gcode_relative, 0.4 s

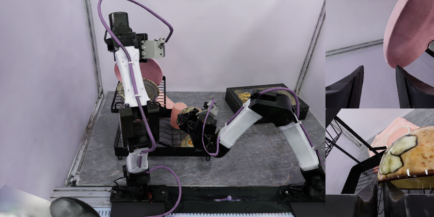R 288 141 152, 98 16 7, 17 -73 -66, 6. L 309 339 430, 88 -23 -40, -42 -2 -91, 43. Camera -625 226 790, 83 -1 -55, 0 -100 0

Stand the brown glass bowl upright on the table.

T1 G91 G1 X-0.7 Y-22.6 Z29.3 A2.1 B12.8 C-1.2 S0.0
T2 G91 G1 X0.0 Y0.0 Z0.0 A0.0 B0.0 C0.0 S42.3
